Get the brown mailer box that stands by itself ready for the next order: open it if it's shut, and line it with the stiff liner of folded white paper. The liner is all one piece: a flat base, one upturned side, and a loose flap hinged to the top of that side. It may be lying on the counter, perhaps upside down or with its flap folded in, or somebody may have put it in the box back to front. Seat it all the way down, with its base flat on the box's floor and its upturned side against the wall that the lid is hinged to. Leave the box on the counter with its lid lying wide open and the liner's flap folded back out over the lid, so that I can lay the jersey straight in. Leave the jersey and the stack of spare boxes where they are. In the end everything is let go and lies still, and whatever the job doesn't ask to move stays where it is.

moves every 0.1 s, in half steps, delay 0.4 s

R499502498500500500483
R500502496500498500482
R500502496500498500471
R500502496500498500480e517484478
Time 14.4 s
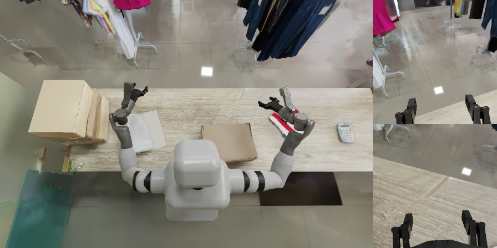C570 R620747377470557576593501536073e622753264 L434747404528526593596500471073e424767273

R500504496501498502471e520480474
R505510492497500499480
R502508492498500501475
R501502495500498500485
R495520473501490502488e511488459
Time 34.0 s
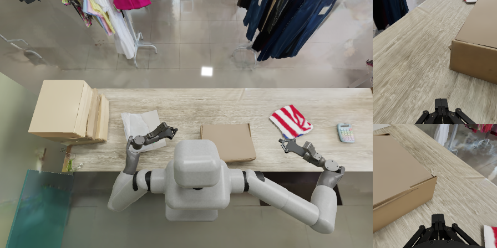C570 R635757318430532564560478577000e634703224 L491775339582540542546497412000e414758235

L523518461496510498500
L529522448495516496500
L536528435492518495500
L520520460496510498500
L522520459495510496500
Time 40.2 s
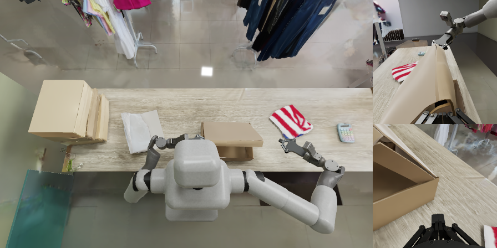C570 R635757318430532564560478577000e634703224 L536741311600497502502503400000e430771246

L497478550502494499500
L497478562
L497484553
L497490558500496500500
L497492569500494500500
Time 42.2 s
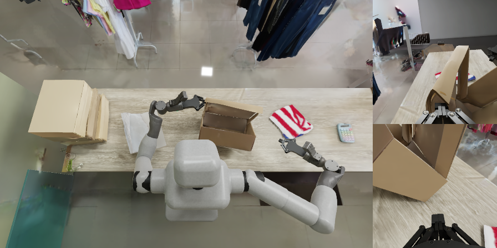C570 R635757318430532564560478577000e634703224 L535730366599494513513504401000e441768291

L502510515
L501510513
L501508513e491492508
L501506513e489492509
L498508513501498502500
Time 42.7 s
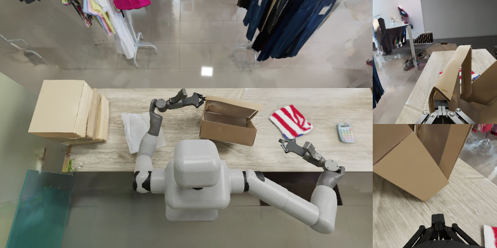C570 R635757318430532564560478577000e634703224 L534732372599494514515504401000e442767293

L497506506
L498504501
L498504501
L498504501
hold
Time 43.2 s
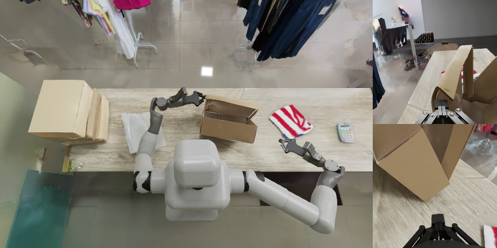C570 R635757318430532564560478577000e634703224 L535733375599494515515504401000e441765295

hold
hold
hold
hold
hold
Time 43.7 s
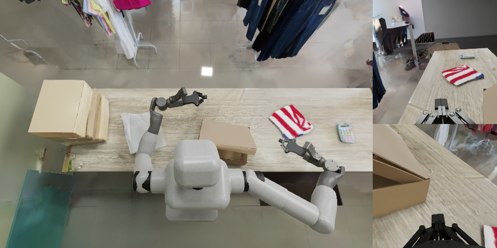C570 R635757318430532564560478577000e634703224 L535734375599494515515505401000e441765295

L502500499501500502518
L502498496504500502518
L503496494508502502531
L503496494509502504520
L503498494506502503529
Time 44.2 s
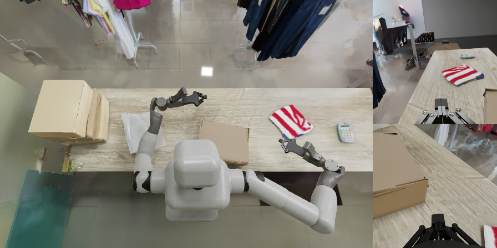C570 R635757318430532564560478577000e634703224 L535734375599494515515505401002e441765295

L503496494508502502521
L505496492508502502530
L505494492506502503520
L506496483518502508513e480490505
L508496474530504512500e473488505
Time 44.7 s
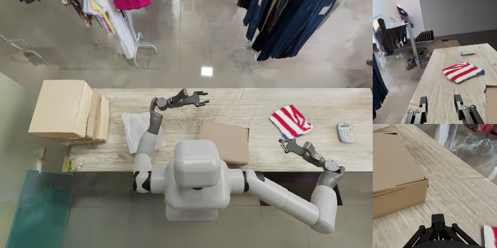C570 R635757318430532564560478577000e634703224 L535734373599496514514511402045e440765295

L507504465534508515500
L504506460533508513500
L499514454533508513500
L495522447533510513500
L490532443533510513500
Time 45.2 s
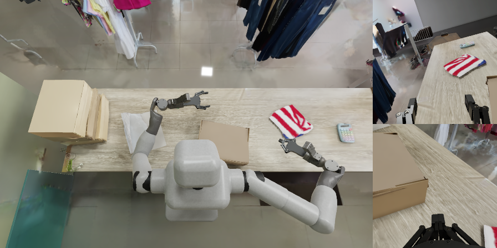C570 R635757318430532564560478577000e634703224 L537734369599501511511528405071e436764295

L485538439533510513500e451492468
L491524461517506509500e462490483
L489526465514506508500
L483534452524508509500
L481536453521508508500
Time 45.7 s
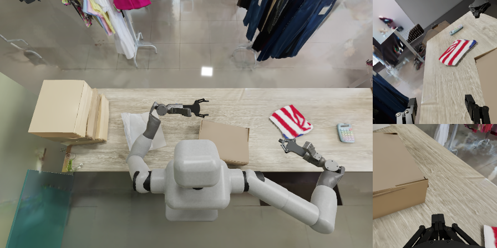C570 R635757318430532564560478577000e634703224 L535740357599510505499557418071e429763291

L481536453517508506500
L478540450518508508500
L475544445519508509500
L485524467512504505500
L483524468509506504500
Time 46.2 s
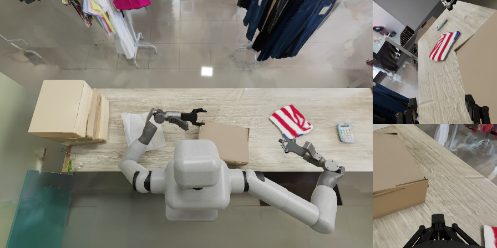C570 R635757318430532564560478577000e634703224 L531748346599516501489571430071e420762284

L476532456516508504500
L472542449517508506500
L482528466509506504500
L480526466509506504500
L474532455515508502500
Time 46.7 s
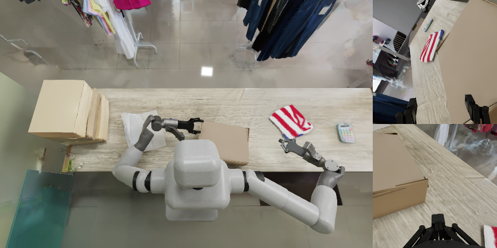C570 R635757318430532564560478577000e634703224 L526757335598522497480580443071e414760275

L470540446515510502500
L481526467508506502500
L480522466508508502500
L474528453513512499500
L471534447512512500500
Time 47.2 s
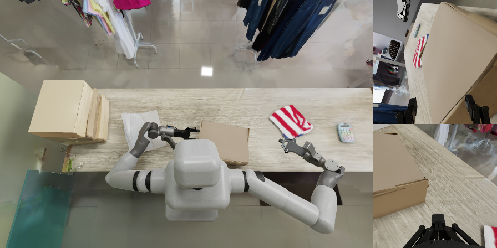C570 R635757318430532564560478577000e634703224 L520766323596526493474586456071e408757265

L480524466507508500500
L485516471504508495500
L486514469505512492500
L488516472503510494500e496494493
L491510480503508494500e495494496
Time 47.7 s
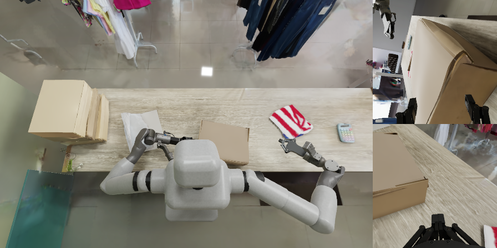C570 R635757318430532564560478577000e634703224 L514773312595527487470590467071e404754256

L491512480501508495500
L494510485500504496500
L501506490498504492500
L506502490497506488500
L508502490496508486500e487490533
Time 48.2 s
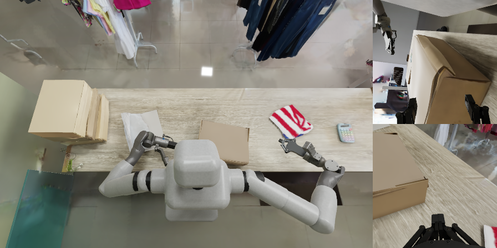C570 R635757318430532564560478577000e634703224 L510776305595523479472592474071e404753253

L509502492496508486500e466464560
L502508492498508492500
L501506497
hold
hold
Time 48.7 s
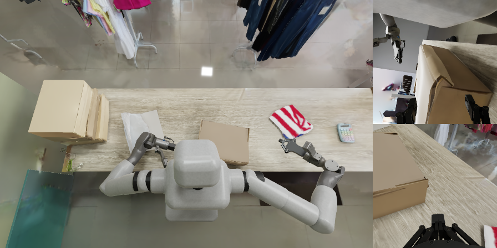C570 R635757318430532564560478577000e634703224 L511777302596512473481594473071e404754255

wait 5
L522502494
L544506488
L551502484
L546500484e511510514
L540498486e504504519
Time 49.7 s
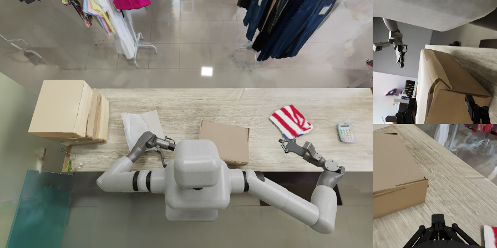C570 R635757318430532564560478577000e634703224 L512778301595510471482595473071e402751261

L537496485
L524478490
L513460495
L502454499
L502454499e477468523
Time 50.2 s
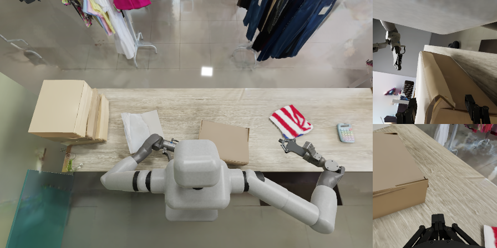C570 R635757318430532564560478577000e634703224 L523780298595510471482594473071e404753263

L502452503499498498500e477468523
L501450506496498498500
L502452520491492496495
L504454535484488496495
L505456539481486495494
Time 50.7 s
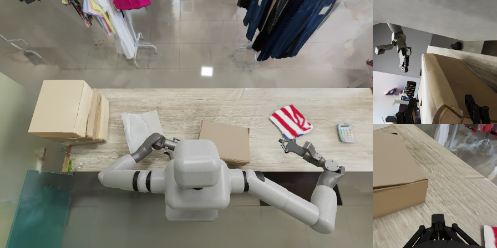C570 R635757318430532564560478577000e634703224 L525770298595509471483594472071e401750267

L505458539481486495494
L502476520489492497494
L499494503500500500494
L499498498502500499494
L500498500500500500494
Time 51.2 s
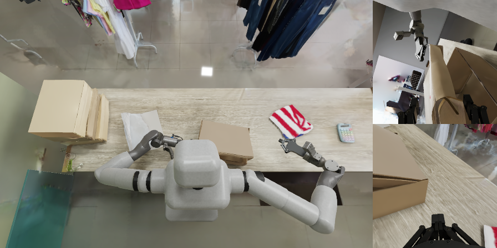C570 R635757318430532564560478577000e634703224 L526757305598501480490590457065e399746269

L502500499500500500494
L502498499500500500494
L502498499500500500494
L502498499500500500494
L500500500500500500494
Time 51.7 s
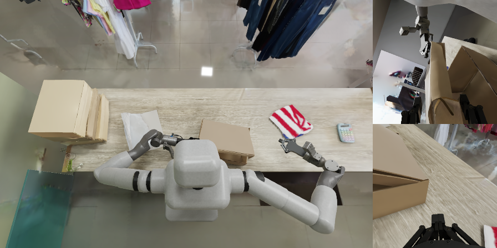C570 R635757318430532564560478577000e634703224 L526756307598500482492589455056e398745270

L500500500500500500494
L500500500500500500494
L500500500500500500494
L500500500500500500494
L500500500500500500494
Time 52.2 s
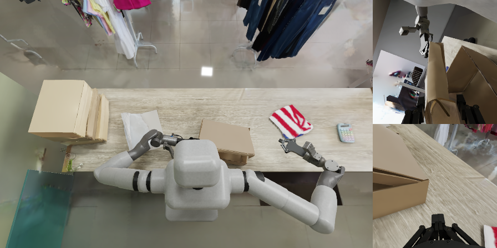C570 R635757318430532564560478577000e634703224 L526756307598500482492589455046e398745270

L500500500500500500494
L500500500500500500494
L500500500500500500495
L500500500500500500495
L500500500500500500507
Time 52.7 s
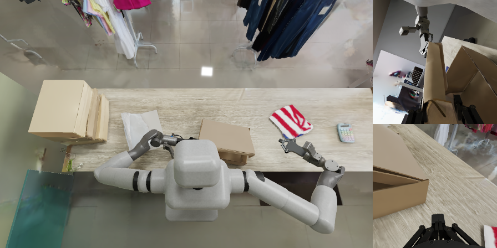C570 R635757318430532564560478577000e634703224 L526756307598500482492589455038e398745270

hold
hold
hold
L503472517485500502500
L506446534469500507500
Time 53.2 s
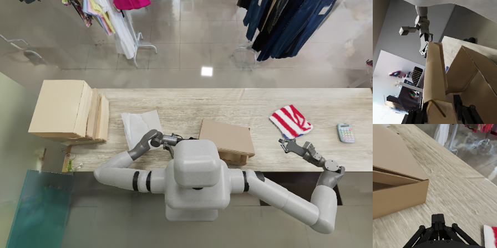C570 R635757318430532564560478577000e634703224 L526756307598500482492589455038e398745270

L508438544467500508500
L509442546467502508500
L511446549467502508500
L511448554467500508500
L512452560466500509500
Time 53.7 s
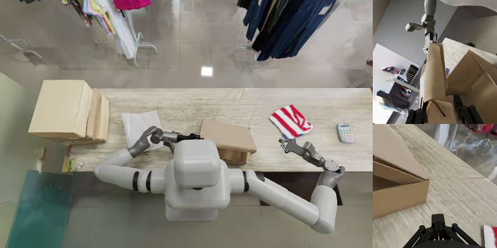C570 R635757318430532564560478577000e634703224 L527748311598500482490580441038e398743275

L513454565466500509500
L514460566467498508500
L512464567469498507500
L508478544481500504500
L508482549481500504500
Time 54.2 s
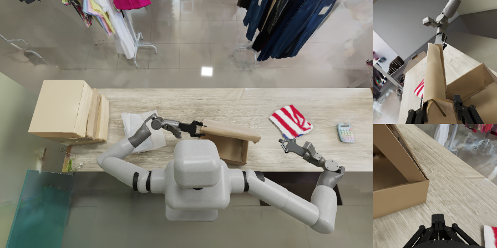C570 R635757318430532564560478577000e634703224 L530734324598501481484554417038e402741287

L512478560471500506500
L509484546480498505500
L510488548480498505500e530504531
L513486562469500507500e542502540
L511490549479498503500
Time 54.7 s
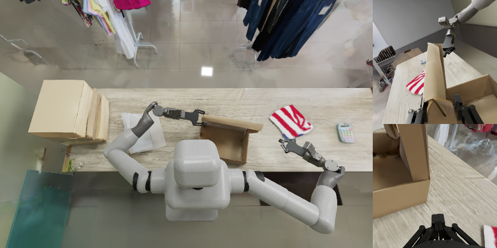C570 R635757318430532564560478577000e634703224 L533727338598501481481530406038e408741298

L509494550480498505500
L512496563469500507500
L510498548480500505500
L511502549480498505500
L513506565469500507500
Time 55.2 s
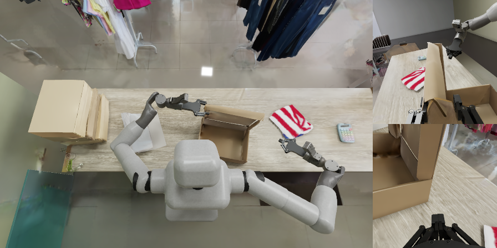C570 R635757318430532564560478577000e634703224 L535724351598501481481508402038e417741306

L510506548477500504500
L510512548478498506500
L512518563470498508500
L510514548480498505500
L509518543480498505500
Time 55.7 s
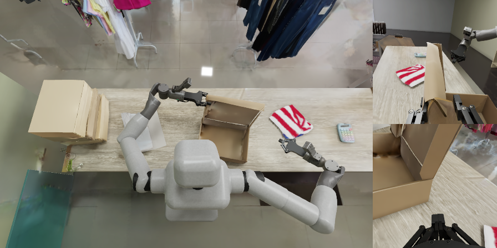C570 R635757318430532564560478577000e634703224 L538723364598501480481484403037e426737315

L509522546476500507500
L509524546476500507500
L505516527487500505500
L504516523490498503500
L504518523489498504500
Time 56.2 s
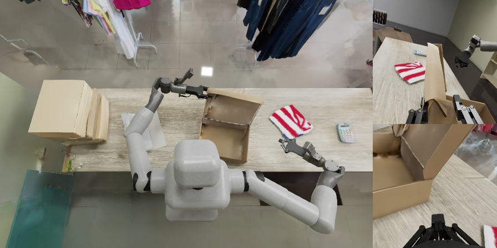C570 R635757318430532564560478577000e634703224 L540726376598501480482463409037e435734321

L504518523489500504500e522478513
L504516519490500503500e519476512
L503516517491500505500
L504516514493500504500
L504514514493498504500
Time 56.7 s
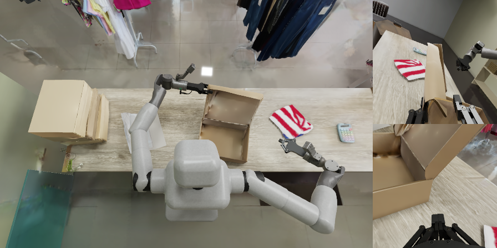C570 R635757318430532564560478577000e634703224 L542729383598500480483451414037e442730325

L503514512493500504500
L501512509496500505500
L501510506498500504535
L499508503499500503535
L501506502499500503524
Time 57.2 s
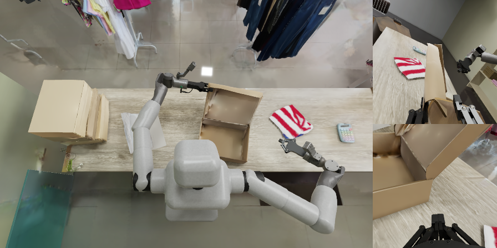C570 R635757318430532564560478577000e634703224 L542731387598500480483445418037e447727327

L501502502501500502507
hold
hold
hold
hold
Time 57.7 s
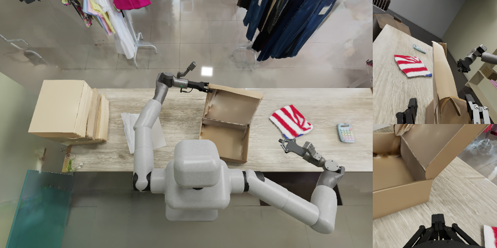C570 R635757318430532564560478577000e634703224 L542732388598501480484443419071e449726328

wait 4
L502508511491490489500
L503514521482482478500
L500528528477480477500
L502528531475480478500
L505530532472480480500
L504534535473480481500
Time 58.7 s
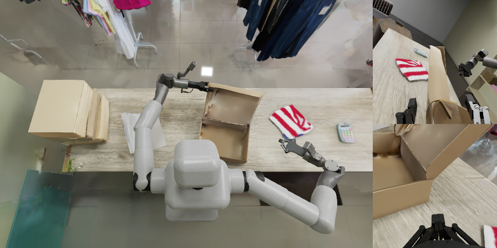C570 R635757318430532564560478577000e634703224 L543733390599496484485441420071e449728327

L504540535472480484500
L504544535469478486500
L503546533468480489500
L504548530468480489500
L504552530467480492500
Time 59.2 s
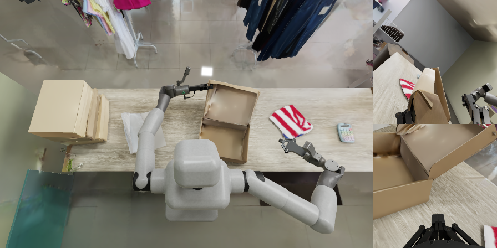C570 R635757318430532564560478577000e634703224 L544740399597477506487427433071e452740322

L504556526468482493500
L504558523467484496500
L504562523466484497500
L503558517468486500500
L503550510473490502500
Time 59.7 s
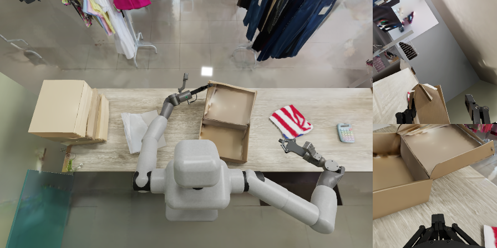C570 R635757318430532564560478577000e634703224 L545753408591475532492411454071e455749316

L501538506478492499500
L499520503487496498500
L500516500491498501500e491498501
L499520503489498502500e492498502
L498526501489500504500
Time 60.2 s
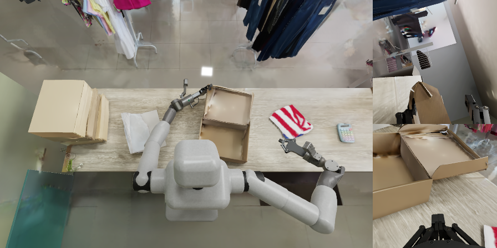C570 R635757318430532564560478577000e634703224 L546768414586487548497402479071e458755311

L497518502489498502500
L499512503493498500500
L500512500493498500500
L498514501493498500500
L498512501493498500500
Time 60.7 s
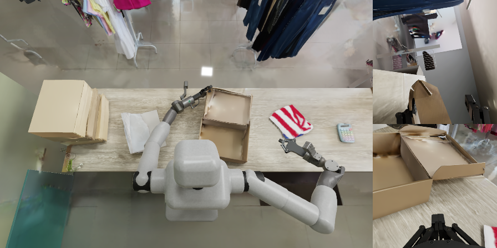C570 R635757318430532564560478577000e634703224 L546774414586493551499401489071e457755311

L498510501494500501500
Le494494506
hold
L497500502
L495498503
